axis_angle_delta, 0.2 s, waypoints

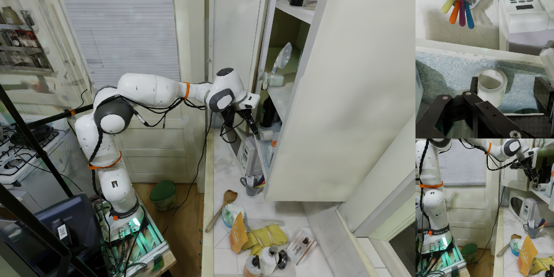R 651 -186 435, 43 -22 -87, 46 89 1, 69. Camera -10 -688 1025, 46 62 -63, 80 -60 0

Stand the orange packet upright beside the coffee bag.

position: -5.9 0.1 -0.2; rotation: -0.18 0.20 -0.96 13.8; gripper: 6.9
